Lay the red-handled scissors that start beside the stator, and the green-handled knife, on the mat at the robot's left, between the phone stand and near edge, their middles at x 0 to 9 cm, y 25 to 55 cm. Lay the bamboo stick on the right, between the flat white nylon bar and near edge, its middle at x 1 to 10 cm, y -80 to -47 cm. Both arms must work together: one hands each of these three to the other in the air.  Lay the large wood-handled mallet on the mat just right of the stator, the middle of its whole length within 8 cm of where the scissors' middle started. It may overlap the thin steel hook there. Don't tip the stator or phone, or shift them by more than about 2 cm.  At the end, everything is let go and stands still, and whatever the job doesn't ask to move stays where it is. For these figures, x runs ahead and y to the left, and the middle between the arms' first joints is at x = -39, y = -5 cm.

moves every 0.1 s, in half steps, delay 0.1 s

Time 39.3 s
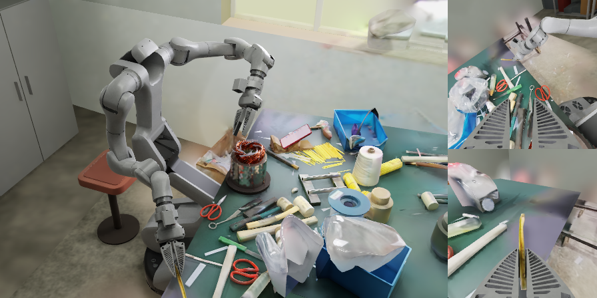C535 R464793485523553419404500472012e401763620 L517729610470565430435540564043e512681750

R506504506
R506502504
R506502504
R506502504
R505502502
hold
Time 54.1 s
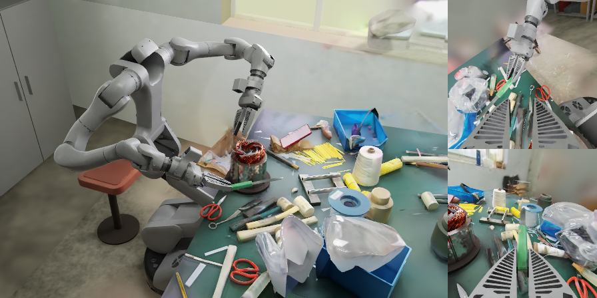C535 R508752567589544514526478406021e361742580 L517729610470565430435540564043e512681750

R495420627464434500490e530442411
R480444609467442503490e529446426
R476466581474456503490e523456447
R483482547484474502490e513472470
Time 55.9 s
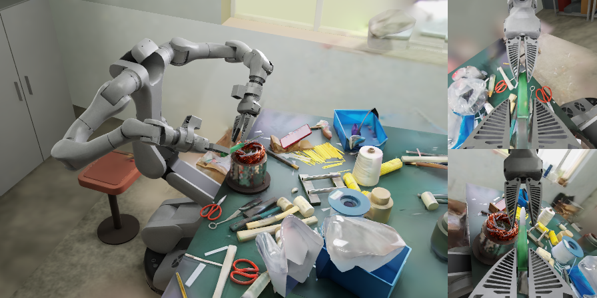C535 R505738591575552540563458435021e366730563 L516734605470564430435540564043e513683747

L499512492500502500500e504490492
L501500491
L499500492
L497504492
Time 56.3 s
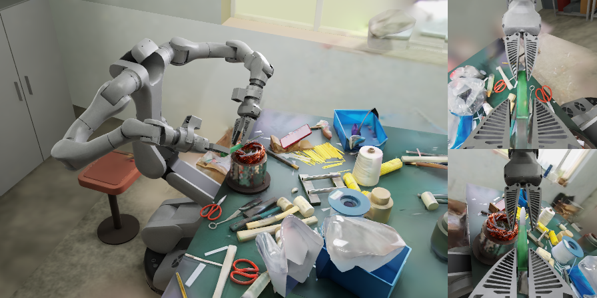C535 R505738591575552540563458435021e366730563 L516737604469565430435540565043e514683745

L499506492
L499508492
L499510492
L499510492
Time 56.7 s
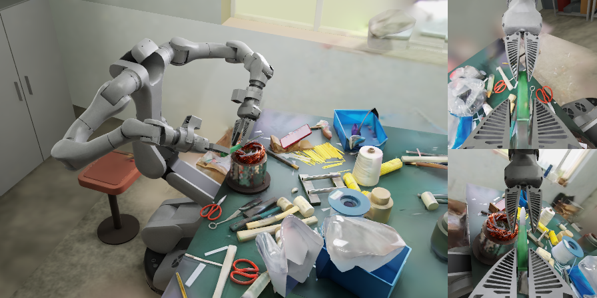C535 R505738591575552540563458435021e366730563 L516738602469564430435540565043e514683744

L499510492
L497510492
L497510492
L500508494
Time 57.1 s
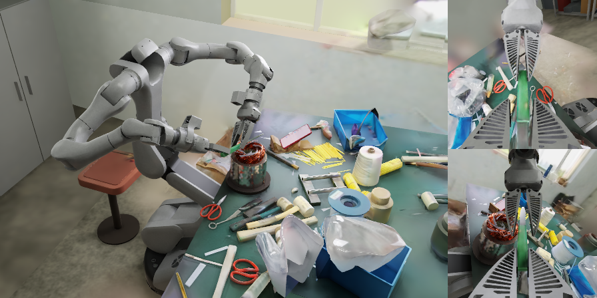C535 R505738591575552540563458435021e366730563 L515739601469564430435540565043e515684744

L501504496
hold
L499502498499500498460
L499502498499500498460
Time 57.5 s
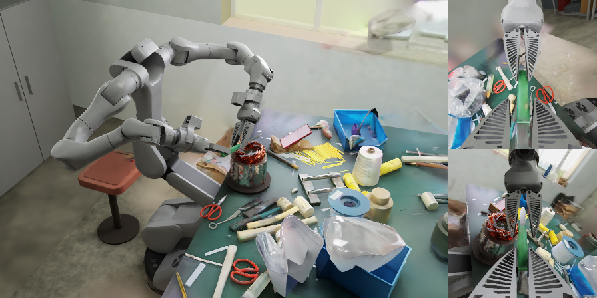C535 R505738591576552540563458435021e366730563 L515740601469564430435540565024e515684743

L500502500500500500477
L502500499500500500478
L500500500500500500478
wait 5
R498500501500498500540
R498500501500498500540
R502498499500500500540
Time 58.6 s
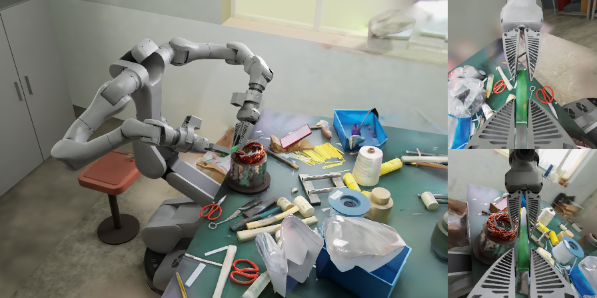C535 R504738591575552541564458435053e366730563 L515740601469564430435540565023e515684743

R503500497500502500540
R502500495500502500540
R501500497500500500528
R501500497498500501512
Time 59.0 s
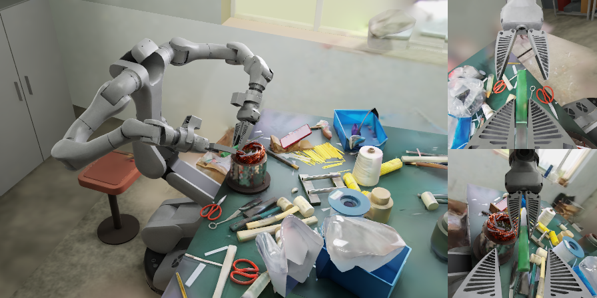C535 R504738591575552541564459435103e366730562 L515740601469564430435540565023e515684743

hold
hold
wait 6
L503498501e499502503
L509492507496496506490e496512512
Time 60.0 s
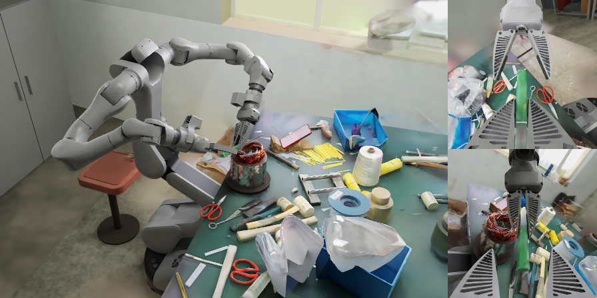C535 R505738591575552540564458435106e367730562 L515740601469564430435540565023e514685744

L521486516490494512490e488528526
L532484529485492518490e479540537
L543486544484488521490e473548548
L555490563483484523490e463552558
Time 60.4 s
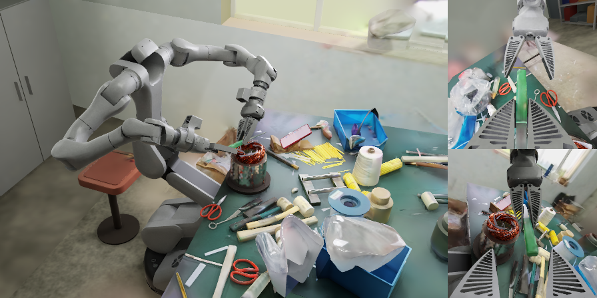C535 R505738591575553540564458435106e367730562 L522734605468554422428540556023e510691751

L564498583481482524490e453552564
L573504601482480521490e443546567
L575510620485480516490e438536569
L571514632485480512490e433524567
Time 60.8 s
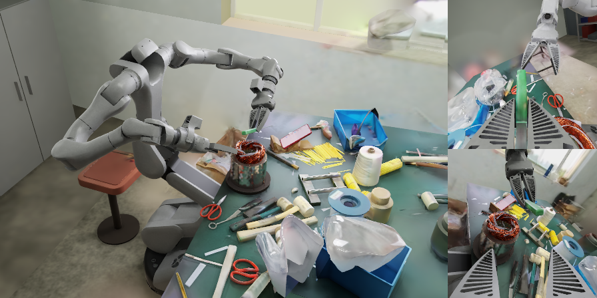C535 R505738591575552540564458435106e367730562 L537729625474537411416537540023e500699764

L563516639488478509490e430512566
L553516640493480505490e432500559
L540516634496484501490e439488549
L529508623497486499490e447480540
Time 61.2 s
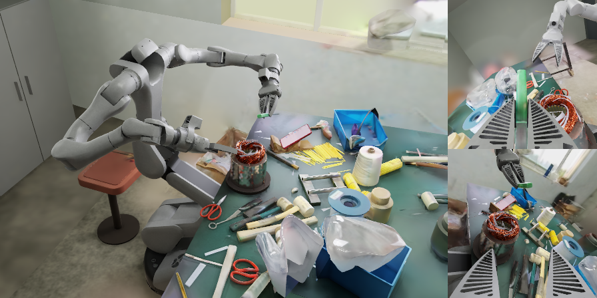C535 R505738591575552540564458435106e367730562 L550728652486529405412539525023e488699775

L520502608501488496490e453474534
L511502590502492495490e464474524
L505502568503496497490e474476516
L502500548503498497490e483482511
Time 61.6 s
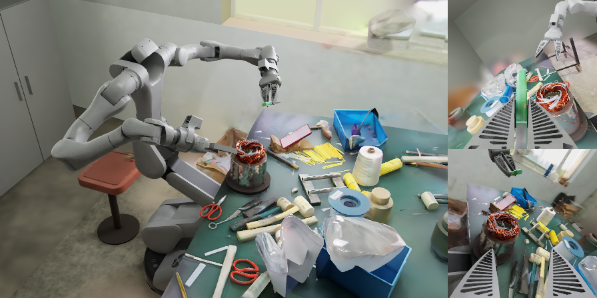C535 R505738591575552540564458435106e367730562 L553726671493530405412543520023e480695781

L501498527e489488506
L498502511e494494502
hold
hold
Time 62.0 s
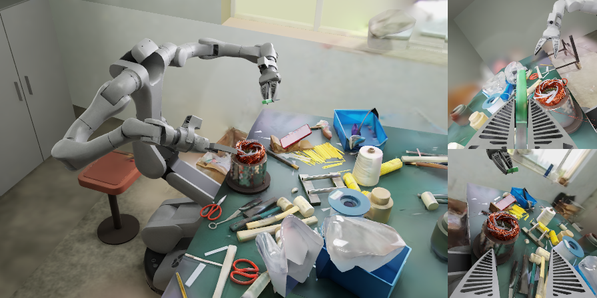C535 R505738591575552540564458435106e367730562 L553726674494531405412544520023e478693782

L500496500
L500494500
L500496500
hold
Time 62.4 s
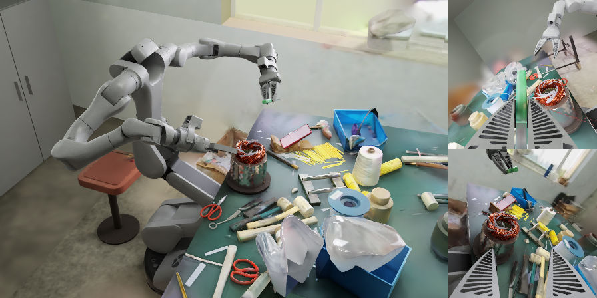C535 R505738591575552540564458435106e367730562 L553726674494531405412544520023e478693782

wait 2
L525526523504490505490e494504502
L579600591516466520490e484516508
L623700688532436542490e471530513
L575654639523456534490e480522509
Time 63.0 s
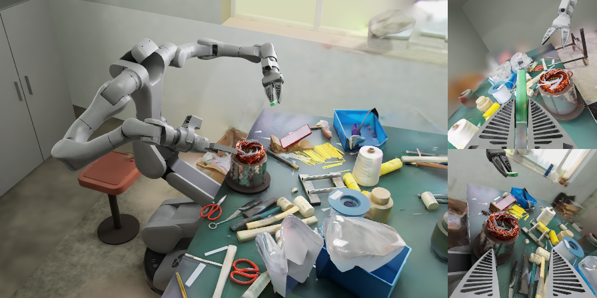C535 R505738591575553540564458435106e367730562 L569742693512541410405532502023e475695783

L548688687524448544490e476524509
L542734789535424555490e461526516
L507674702521448541490e471520513
L467644675517458534490e474514509
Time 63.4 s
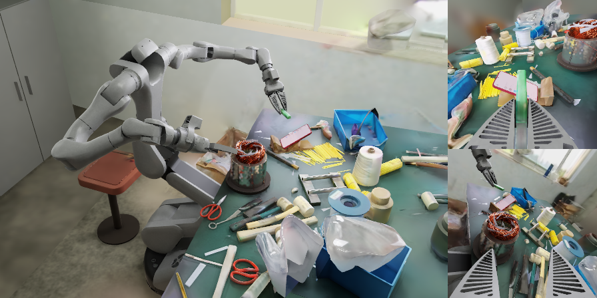C535 R505738591575553540564458435106e367730562 L576777734529561426405506468023e470699785

L467616663517462530490e474510511
L469578596511476519490e483506506
L487522522502494506490
L489512500
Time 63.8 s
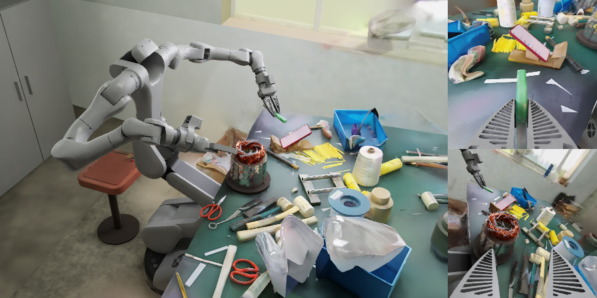C535 R505738591575553540564458435106e367730562 L573791755533570437412498453023e467701786

L497506499
hold
hold
hold
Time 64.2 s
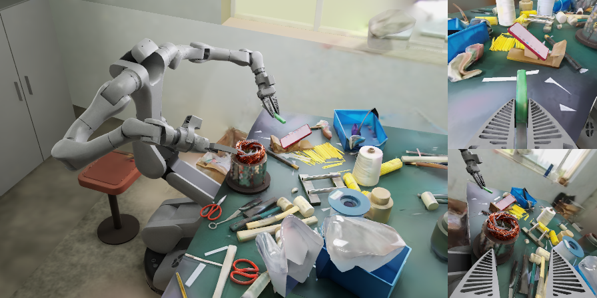C535 R505738591575553540564458435106e367730562 L572791754532570436412498453023e467701786

L501510497
L503518497
L507518495
L508518497
L506512498
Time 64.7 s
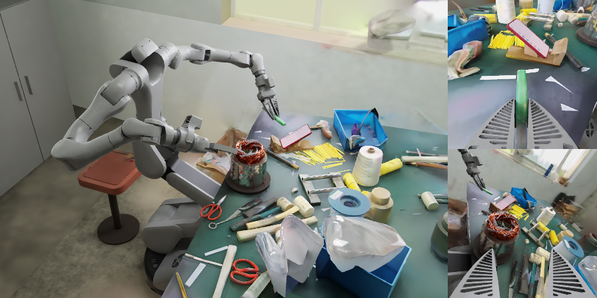C535 R505738591575553540564458435106e367730562 L573795753532570436412497453023e468702786

L506510498
L503514497
L504514499
L504512499
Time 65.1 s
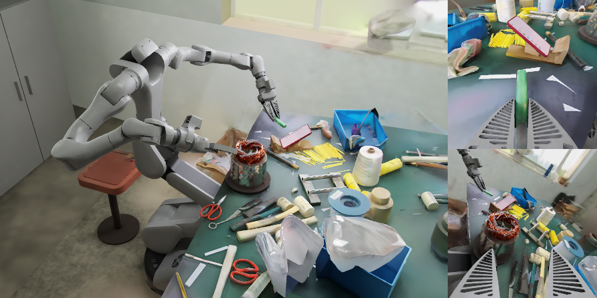C535 R505738591575553540564458435106e367730562 L573797753532570436412497453023e469704785

L504510499
L501512497
L501512497
L502510499
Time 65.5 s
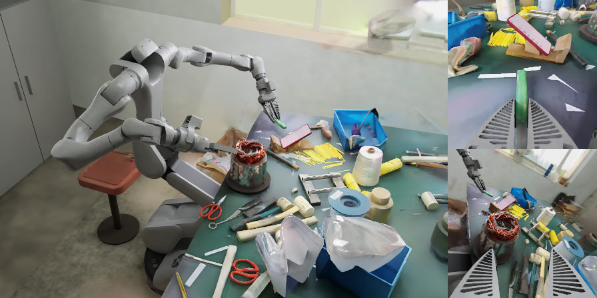C535 R505738591575553540564458435106e367730562 L574799752532570436412497453023e470705784

L502510499
L500510500
L500512500
L500514500
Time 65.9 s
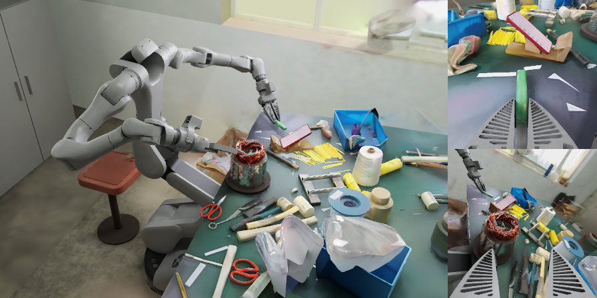C535 R505738591575553540564458435106e367730562 L574801752532570436412497453023e470706784

L500512500
L500512500e508498497
L500512500e509496497
L505502502
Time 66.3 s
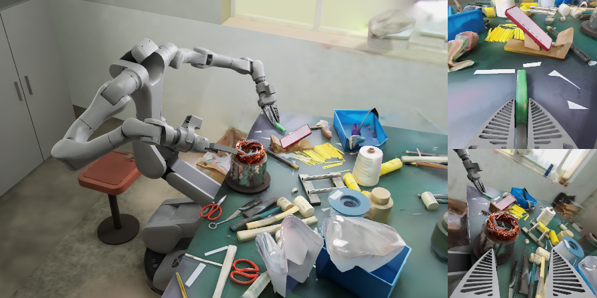C535 R505738591575553540564458435106e367730562 L573804752532570436412497453023e471707783

L504498501
hold
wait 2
L502500499500500500531
L500500500500500500531
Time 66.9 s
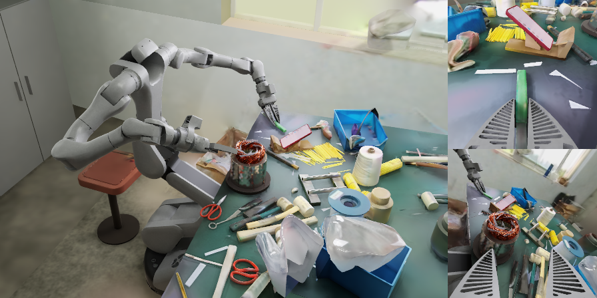C535 R505738591575553540564458435106e367730562 L574803752532570436412497453027e472706783

L500500500500500500526
L500500500500500500505
hold
hold
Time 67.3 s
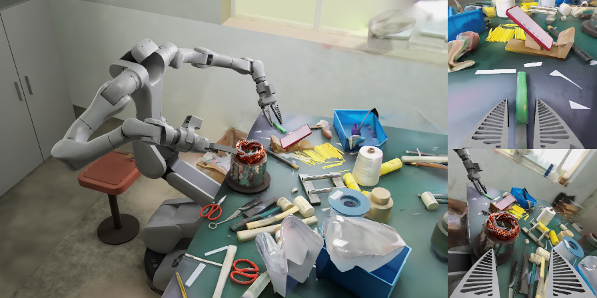C535 R505738591575553540564458435106e367730562 L574803752532570436412497453051e472706783

hold
L498492501
L496482501499500498500
L494482502499500498500
L491486503499500498500
L492484501
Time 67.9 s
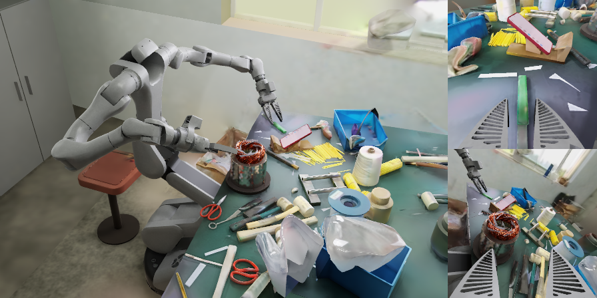C535 R505738591575553540564458435106e367730562 L574799753534569436412499452051e470704785

L489486500501502497500
L490482502
L484482504499500498500
L489490504
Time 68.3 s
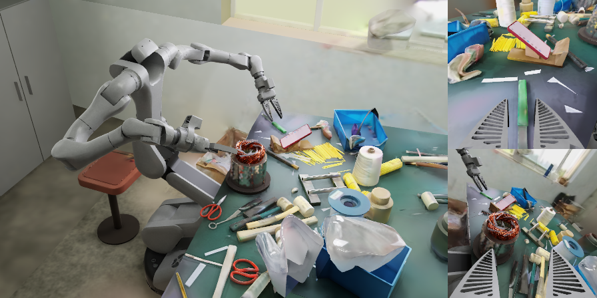C535 R505738591575553540564458435106e367730562 L574793753537567436412502452051e467701786

L482498504
L488480502499502498500
L487488500e481502507
L487504498
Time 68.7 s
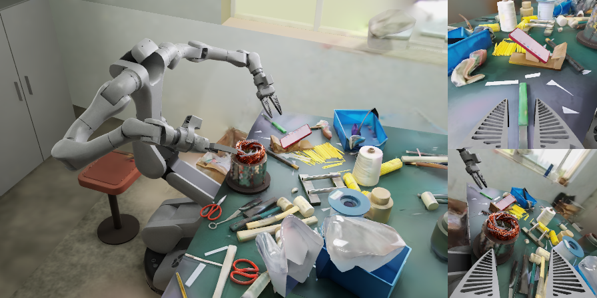C535 R505738591575553540564458435106e367730562 L572789754537566435412503453051e464700788

L494506500
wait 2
L498504501
L496504501
hold
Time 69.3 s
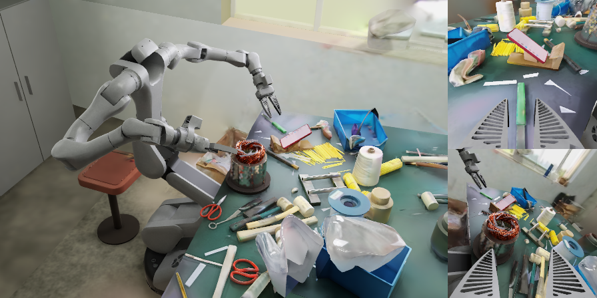C535 R505738591575553540564458435106e367730562 L572790754537567435412503453051e463701788

hold
hold
R500508500503498501500e501502502
R502528499504496505500e507500495
R503556497507490512500e515494488
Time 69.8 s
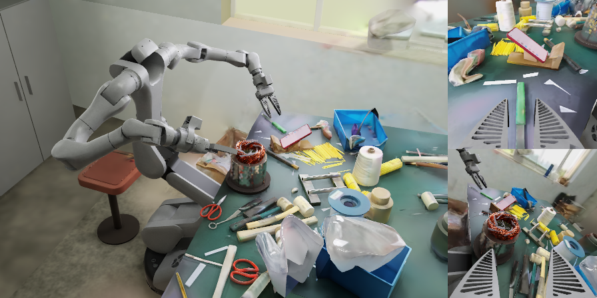C535 R505741591574553542565460436106e368729561 L571790754537567435412502453051e463701788

R501584491507486521500e526488478
R494606479507486525500e529484475
R481622466506486528500e529480475
R467632455503486531500e528476473
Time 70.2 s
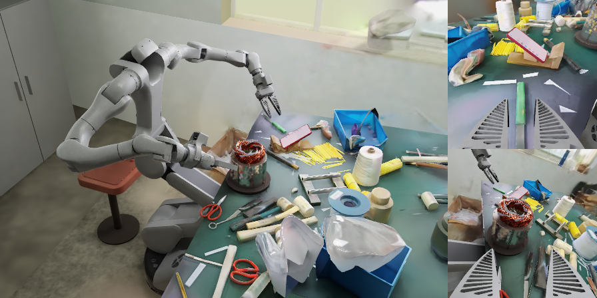C535 R502763588558562553578477441106e372727557 L571790754537567435412502453051e463701788

R451632441499488532500e528474473
R441620432496490531500e525472476
R438600433495494527500e520474480
R447574441495496521500e514480485
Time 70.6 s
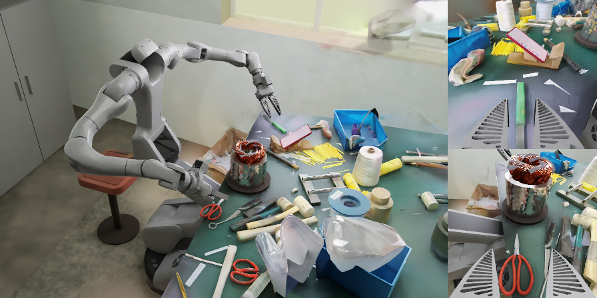C535 R490788576539574555585496447106e377722553 L571790754537567435412502453051e463701788

R463546462497496514500e509488490
R487516481e507494495
R498502494
hold
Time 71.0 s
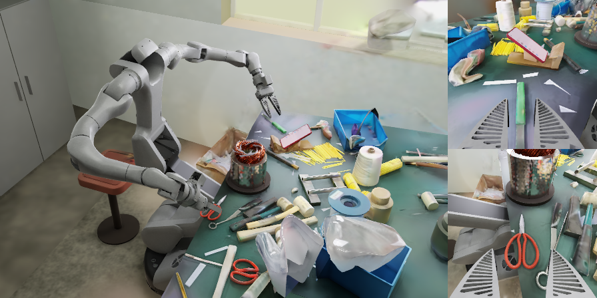C535 R486793571533577555586500448106e378720552 L571790754537567435412502453051e463701788

R498504501
R498504501
R498504501
hold
hold
